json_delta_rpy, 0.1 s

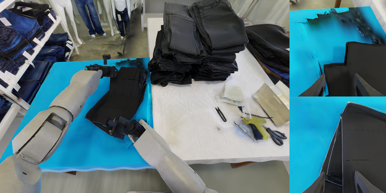R 463 247 46, 32 69 -65, 95 -27 17, 41. L 849 279 81, 68 -34 -65, -29 -94 19, 40. Base. Head 0 55. Camera 160 60 775, 57 2 -82, 0 -100 -2

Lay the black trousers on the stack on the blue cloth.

{"right": {"position": {"x": 1.3, "y": -1.7, "z": -0.5}, "rotation": {"roll": -0.1, "pitch": 0.1, "yaw": -0.3}, "grip": 0.47}, "left": {"position": {"x": 0.4, "y": 3.2, "z": 0.0}, "rotation": {"roll": 0.4, "pitch": 0.0, "yaw": 0.4}, "grip": 0.47}}
